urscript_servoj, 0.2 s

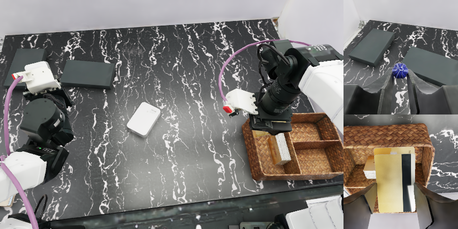R joints 10 92 78 -78 -3 -80, 275 -285 142, -3 3 -100, 100 0 -3, 54. L joints -17 77 23 54 -39 1, 374 302 171, 93 37 -2, 37 -93 -1, 19. Camera 3 18 708, 46 -6 -89, -2 -100 6
servoj([0.1756, 1.6085, 1.3699, -1.3583, -0.0509, -1.3984]) # right
rq_move(104) # right
servoj([-0.3003, 1.3447, 0.3998, 0.9443, -0.6730, 0.0150]) # left
rq_move(202) # left

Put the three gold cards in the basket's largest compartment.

servoj([0.1629, 1.5763, 1.3270, -1.3222, -0.0124, -1.4281]) # right
rq_move(116) # right
rq_move(255) # left
